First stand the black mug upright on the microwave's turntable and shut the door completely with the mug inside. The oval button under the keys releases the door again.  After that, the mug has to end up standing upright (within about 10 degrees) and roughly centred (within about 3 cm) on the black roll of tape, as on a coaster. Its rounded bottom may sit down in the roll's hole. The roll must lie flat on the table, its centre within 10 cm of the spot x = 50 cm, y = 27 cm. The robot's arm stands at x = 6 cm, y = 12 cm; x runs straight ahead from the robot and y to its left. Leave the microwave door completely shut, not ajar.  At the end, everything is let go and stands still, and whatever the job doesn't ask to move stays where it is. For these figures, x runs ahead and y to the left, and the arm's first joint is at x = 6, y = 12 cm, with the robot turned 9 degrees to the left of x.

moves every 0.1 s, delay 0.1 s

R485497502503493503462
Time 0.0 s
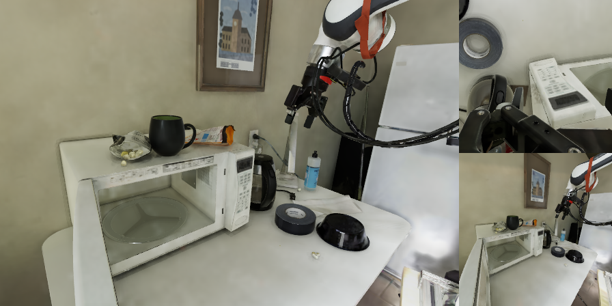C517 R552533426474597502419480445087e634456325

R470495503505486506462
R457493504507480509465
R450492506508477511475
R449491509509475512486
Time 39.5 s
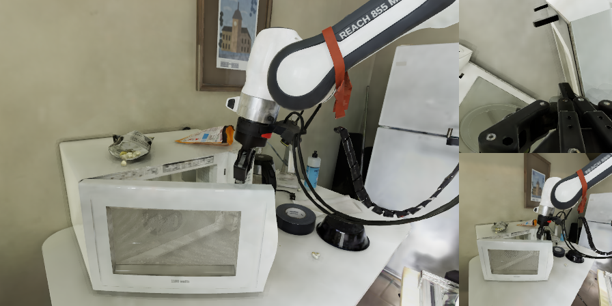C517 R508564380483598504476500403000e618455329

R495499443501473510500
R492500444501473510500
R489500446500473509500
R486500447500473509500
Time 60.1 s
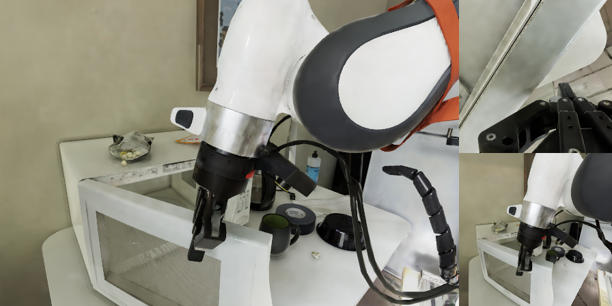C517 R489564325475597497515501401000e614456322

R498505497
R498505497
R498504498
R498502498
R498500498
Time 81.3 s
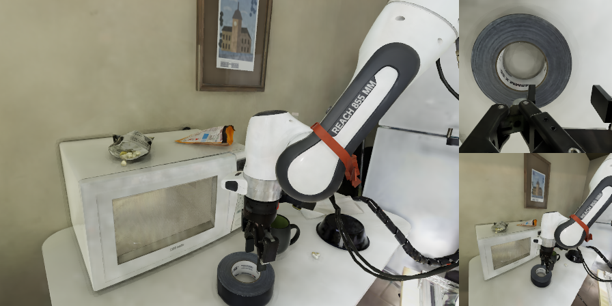C517 R521601370500600499532499405057e602458338

R535469554494494497491
R535483560492494497500
R533491562491494496500
R530494562490494496500
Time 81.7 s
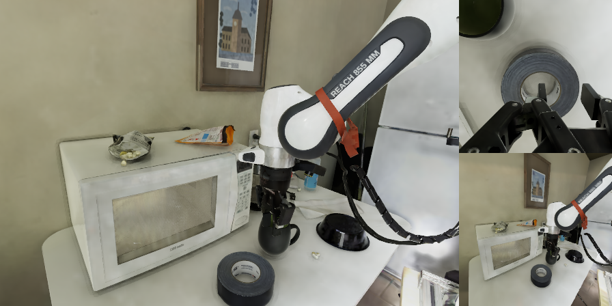C517 R533591385503600495538494408043e611456335

R527496563490493496500
R523506558490493497500
R522517554491494497500
R513529536493496497500
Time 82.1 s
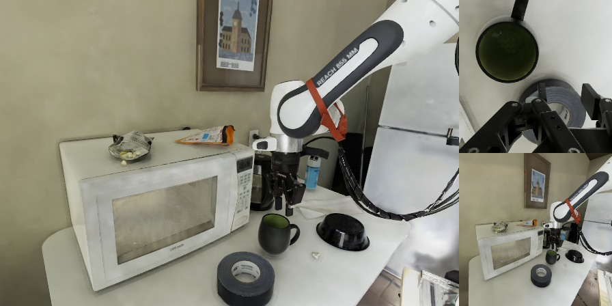C517 R544589403506599488544487411043e610457341

R506536520495497497500
R499534508497498497500
R495529505
R494519507
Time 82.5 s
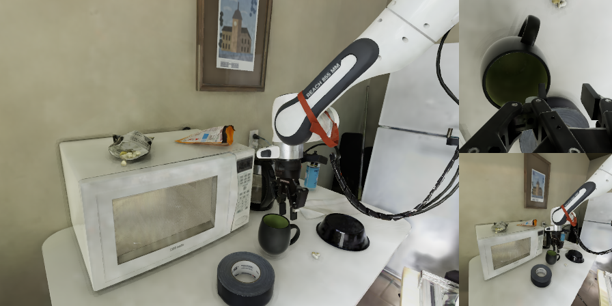C517 R549597408508598483546481413043e606459348

R493511507
R493506508
R493504508
R493504508
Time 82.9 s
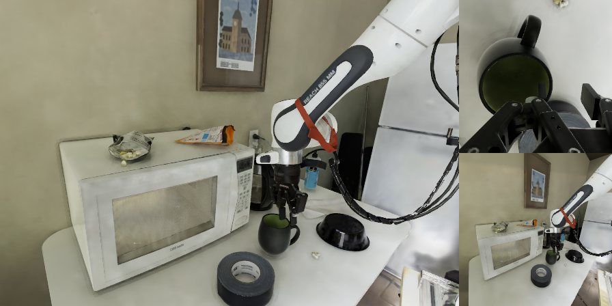C517 R549600408509598482546480413043e604460350

R493504508
R494504506
R495504504
R498503503
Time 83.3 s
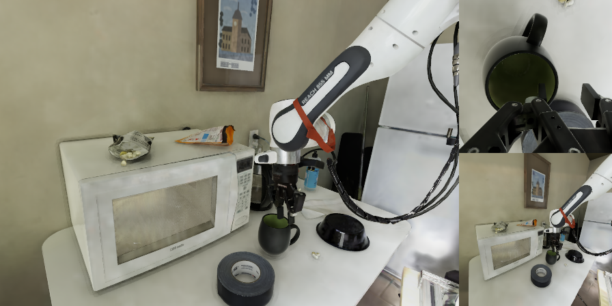C517 R548601409509598483547481414043e603460351

R500501502
hold
hold
R501498499
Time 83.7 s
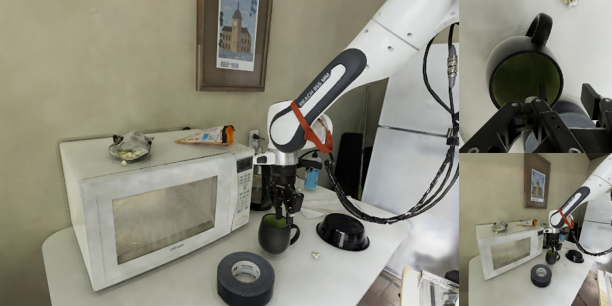C517 R547602410509598483547481414043e602461352

R500499498
R500499498
R501499498
R501499499
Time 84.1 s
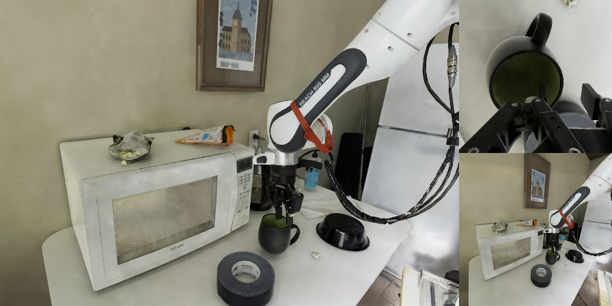C517 R547602410509598483546481413043e602461352

R501499499
R501499499
R502508498
R502517497
R503524496
R503529495
R503530495
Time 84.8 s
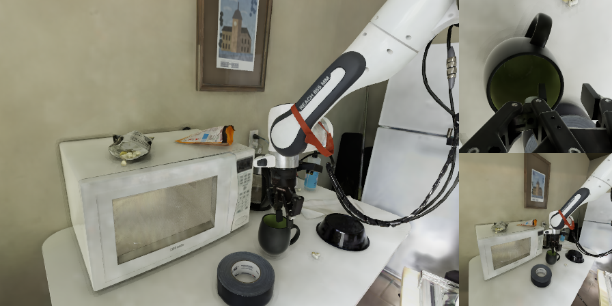C517 R548605409509598484546481413043e602462353

R502530495
R501522497
R500514498
R499507499500500500460
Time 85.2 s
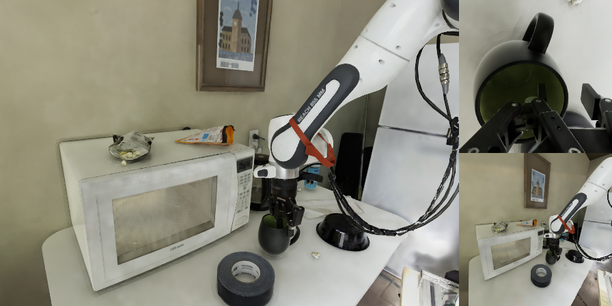C517 R548611408510598483546481413043e599464356

R499504500500500501460
R499503500500500501460
R499503500500500500469
R500503499499500500480
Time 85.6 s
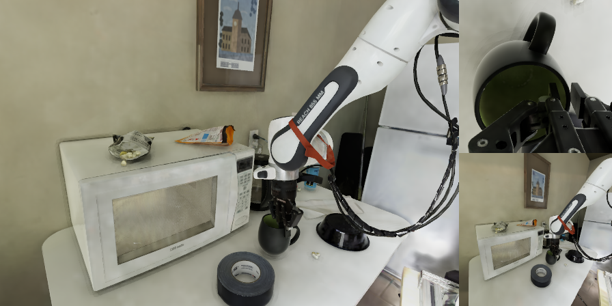C517 R548612408509598484546481413015e599464357

R500503499499500500489
R500503499499500500491
R500503499499500500491
R500503499499500500491
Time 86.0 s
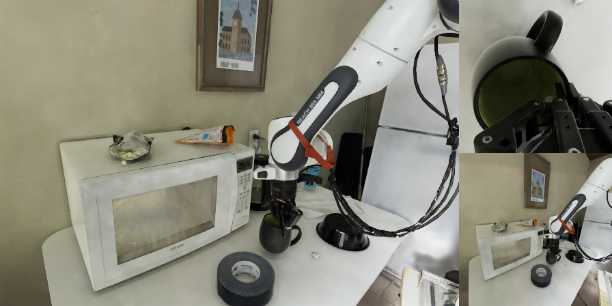C517 R548612408509598483546481413009e599464357

R500503499
R500503499
R500503499
R500503499
R500485499
R500468499
R498451496
R495434494
R484431481
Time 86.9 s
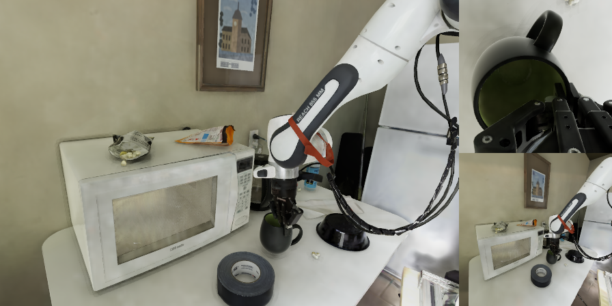C517 R548610407511598482546479414009e599463355

R475435466
R466452449
R462467439
R462479435
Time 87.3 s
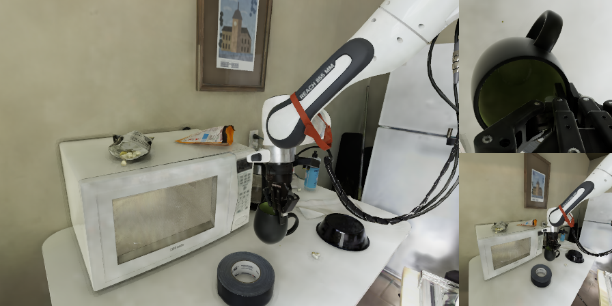C517 R540597399510598482547480414009e603460347

R464484436
R465486440
R465486443
R473497459502502502491
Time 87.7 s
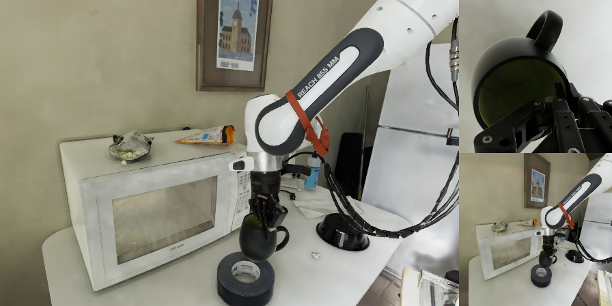C517 R528597380511598481547478414009e602459343

R481508474503502502491
R490508489502502502491
R495503498502502502491
R496496503
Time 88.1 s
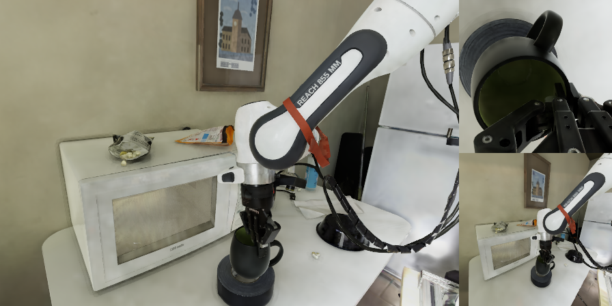C517 R523600370511598481547479414009e599460342

R496490503502501502491
R497489503
R497488503
R498488503
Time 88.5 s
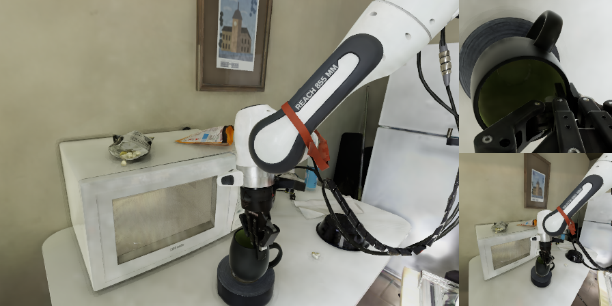C517 R523601370510598482547479414008e598460343

R498489502
R499490502
R501494500
R503497499
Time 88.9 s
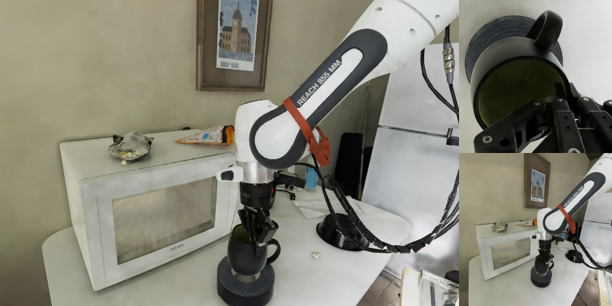C517 R521599371508598483546481413008e599459342

R504500498
R504502497
R504502498
R502501498
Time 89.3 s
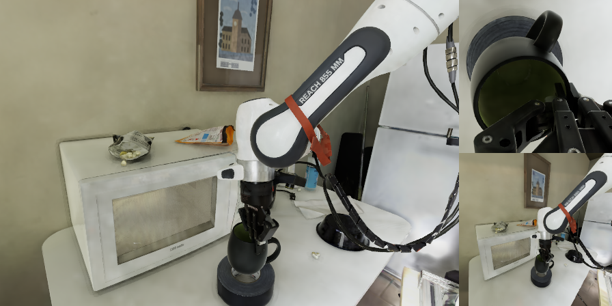C517 R522598371508598483546481413008e600459341

hold
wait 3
R498504499499500499491
R496509498
R496511498
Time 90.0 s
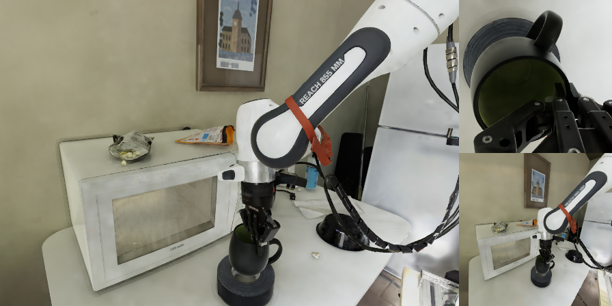C517 R523599371509598483546480413008e600459341

R495514499
R495515499
R494515500
R493513501
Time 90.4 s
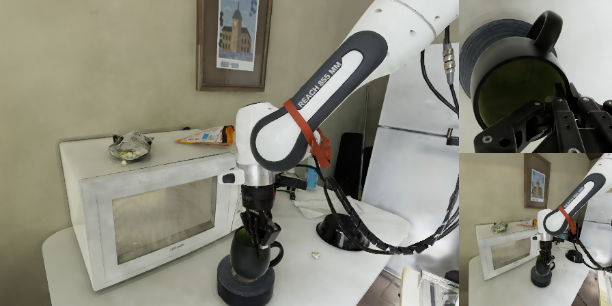C517 R523601370511598482546479414008e599460342

R492511502
R492510503
R493510503
R493510503
R493510503
R494509502
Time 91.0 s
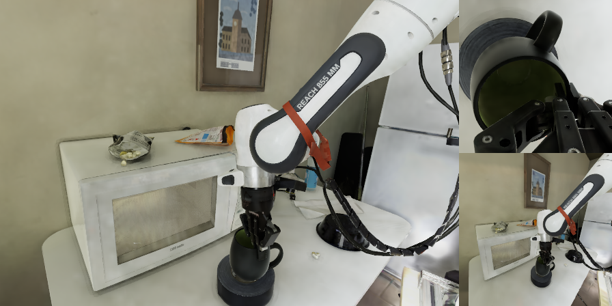C517 R523601370510598482546479414008e598460343

R496507502
R498504501
R499502501
R499502501
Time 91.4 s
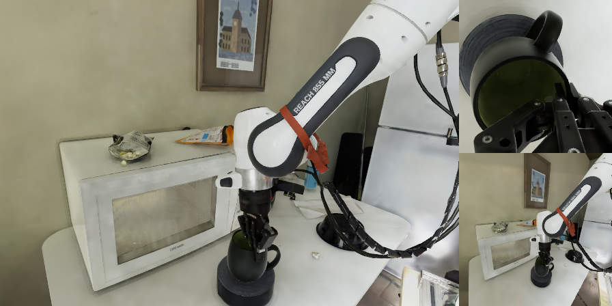C517 R522603370510598482546479414008e597461344

R499502501
R499502501
R499502501
R499502501
R499502501
R499502501
R499502501
R499502501
R499502501499500500531
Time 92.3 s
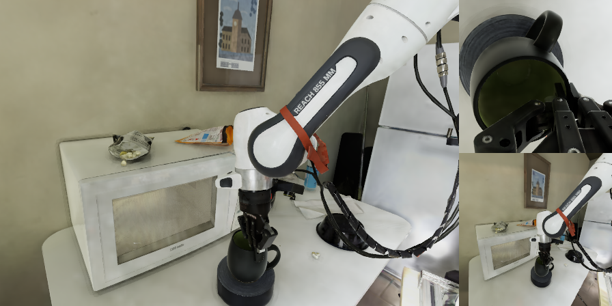C517 R522603370510598482546480414008e597461344

R499502501499500500531
R499502501499500500530
R501500500499500500521
R503498500500500500511
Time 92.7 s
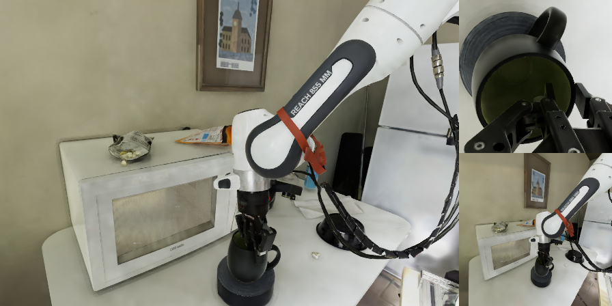C517 R521604370510598482546479414038e596461345

R504496500
R504496500
R504496500
R504496500
R504496499
R504497499
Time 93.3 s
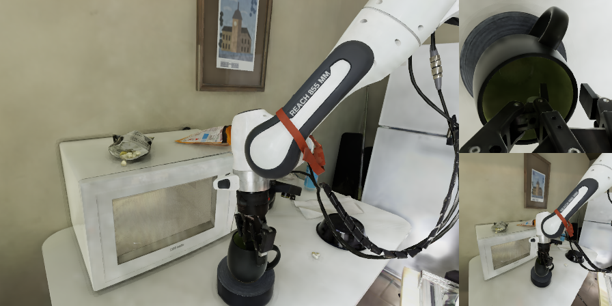C517 R521604371510598482546479414040e595461345

R504498498
R504499498
R501486501
R498472504
